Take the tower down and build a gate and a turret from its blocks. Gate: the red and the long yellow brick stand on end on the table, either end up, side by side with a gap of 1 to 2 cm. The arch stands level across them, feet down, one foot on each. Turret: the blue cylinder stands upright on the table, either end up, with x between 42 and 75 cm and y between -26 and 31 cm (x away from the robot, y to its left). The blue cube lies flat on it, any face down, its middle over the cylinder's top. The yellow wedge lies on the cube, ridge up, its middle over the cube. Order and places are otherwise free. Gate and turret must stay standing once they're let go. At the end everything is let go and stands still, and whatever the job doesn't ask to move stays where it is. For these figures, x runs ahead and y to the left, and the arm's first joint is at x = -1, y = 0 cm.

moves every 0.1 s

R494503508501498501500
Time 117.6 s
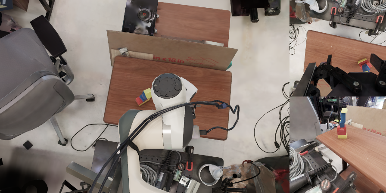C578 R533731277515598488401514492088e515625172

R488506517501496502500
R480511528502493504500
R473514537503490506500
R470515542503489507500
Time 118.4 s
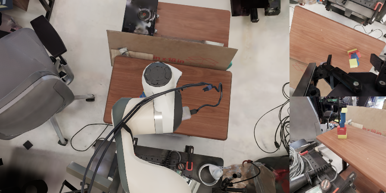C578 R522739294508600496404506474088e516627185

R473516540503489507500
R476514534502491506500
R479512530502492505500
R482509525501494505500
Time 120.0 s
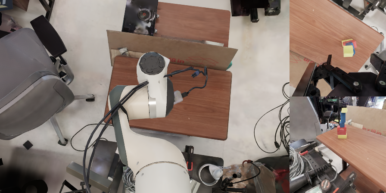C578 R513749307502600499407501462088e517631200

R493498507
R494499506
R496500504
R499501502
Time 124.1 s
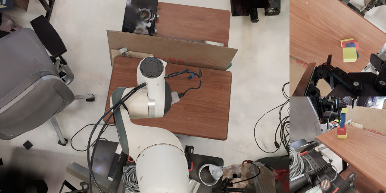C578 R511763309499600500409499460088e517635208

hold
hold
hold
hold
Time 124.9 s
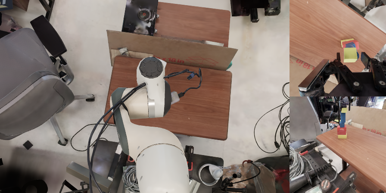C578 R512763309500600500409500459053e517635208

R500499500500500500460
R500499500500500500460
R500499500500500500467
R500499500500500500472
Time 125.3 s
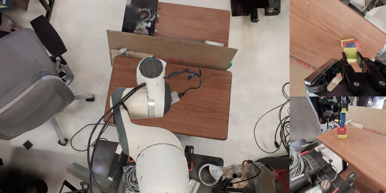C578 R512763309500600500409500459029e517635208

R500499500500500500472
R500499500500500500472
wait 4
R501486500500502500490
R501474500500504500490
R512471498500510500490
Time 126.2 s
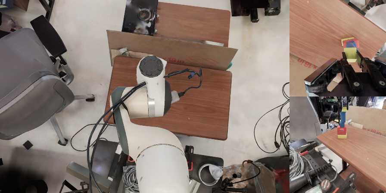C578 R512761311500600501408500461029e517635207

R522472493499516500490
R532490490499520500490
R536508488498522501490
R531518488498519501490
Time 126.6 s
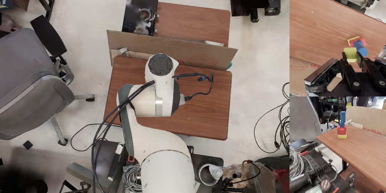C578 R521758310501600500402501480029e518634205

R529527489499520501490
R527534493500521502490
R522534496500518502490
R524538497500519502490
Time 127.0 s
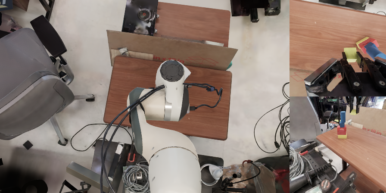C578 R529765307502600500400502499029e520635207

R524540498500521502490
R521536498500519502490
R521539498500519502490
R521541498500521502490
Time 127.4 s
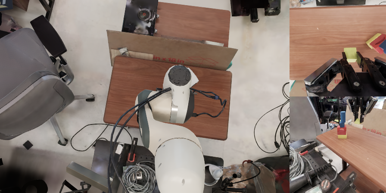C578 R537775306502600500402502518029e522638212

R517537498500519502490
R517541498500520503490
R516544499500522503490
R514540500501519503490
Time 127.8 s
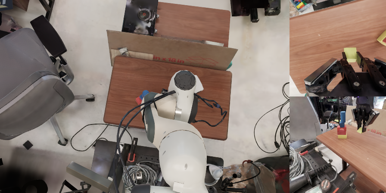C578 R542785305502600499407502537029e524642218

R512542501501520502490
R509541502501519502490
R507539503500518502490
R505532504500514502490
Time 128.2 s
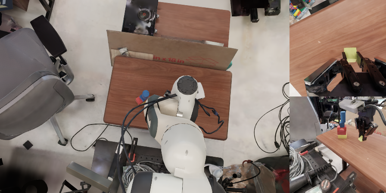C578 R545795304502600499415502553029e525647224

R503528505500510502490
R502524505500507502490
R501522504500506502490
R500520504501505502490
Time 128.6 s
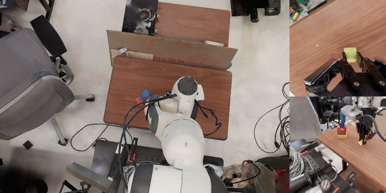C578 R546801304502600499418502558029e525651228

R500518503501504502490
R500517503501504502490
R500516502500504502490
R500516503500504502490
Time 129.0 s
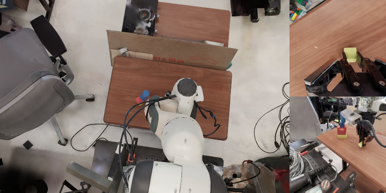C578 R546804304501600499419502559029e525653230

R500514503500504502490
R500512503500503502490
R500510502501503502490
R500508502
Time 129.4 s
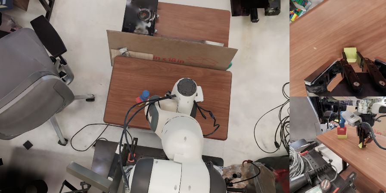C578 R546806305501600499420502560029e526654231

R499507502
R499507501
R499506501
R500505501
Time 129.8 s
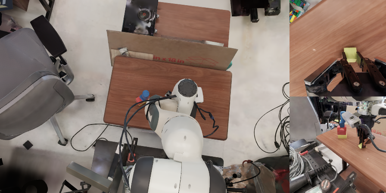C578 R546807305500600500422500562029e526655231

R500503501
hold
hold
R499498501
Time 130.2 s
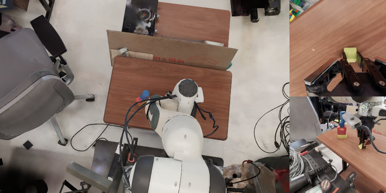C578 R546808305500600500421500562029e526655232

R498498500
R498499500
hold
hold
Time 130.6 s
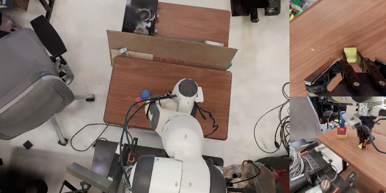C578 R546808305500600500421500562029e526655232

hold
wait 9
R500499499499500500540
R500499499499500500540
R500499499499500500540
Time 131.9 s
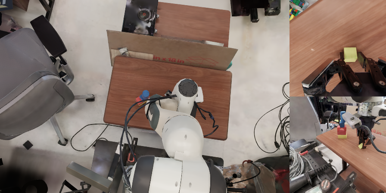C578 R546808305500600500421500562046e526655232

R500499499499500500540
R500499499499500500536
R501499499500500499523
R501498500500500499509
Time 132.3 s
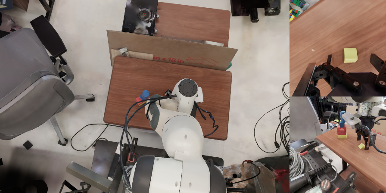C578 R546808305499600500421500562088e526655232

hold
hold
hold
hold
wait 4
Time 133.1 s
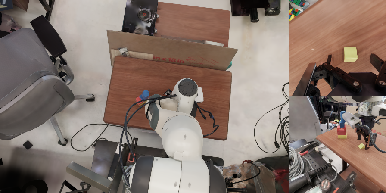C578 R546808305500600500421500561088e526655232

hold
R500499498
R500498498
R500486498
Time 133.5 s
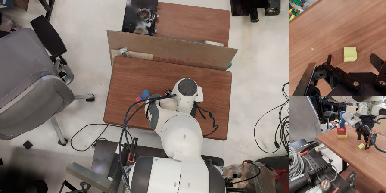C578 R546807306500600500421500562088e525655232

R500475498
R497453498500502500500
R493437497500504500500
R484426496500505500500
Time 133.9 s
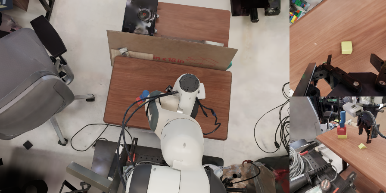C578 R545795307500600500423500564088e524649226

R476423495500505500500
R465427495500505500500
R459434496500505500500
R452442498500505500500
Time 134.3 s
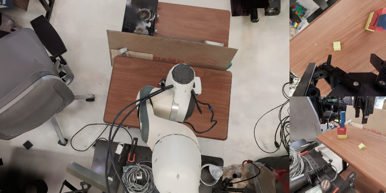C578 R535772307500600499427500568088e519638213

R449449501500505500500
R451461502500504500500
R454471503500504500500
R457478505501503500500
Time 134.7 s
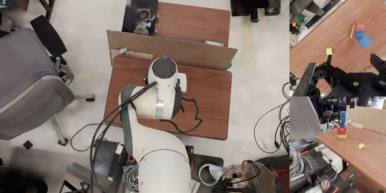C578 R521760307500600499430500572088e516634205

R464495507501503499500
R470508508
R476516508500502499500
R486516508
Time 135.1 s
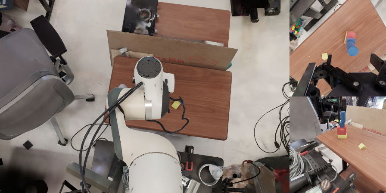C578 R510758307500600499433501574088e514633204

R493521509
R497523510
R498524511
R498524511
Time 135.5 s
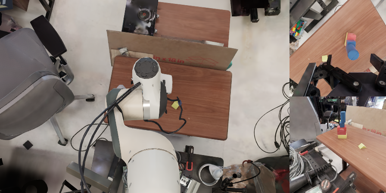C578 R510762307500600498433502575088e513634206

R498523511
R498521511
R497520511
R497520510
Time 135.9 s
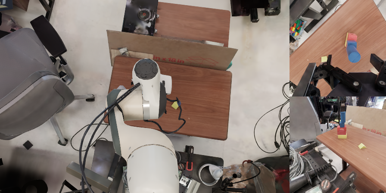C578 R510765307501600498433502574088e513635208

R497517510
R497515510
R497512510
R497510510
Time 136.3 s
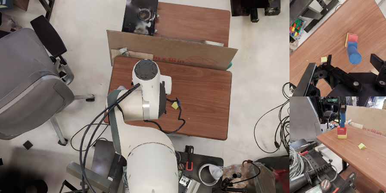C578 R510767307501600498433502574088e513636209

R497510510
R497510510
R498509509
R499507507
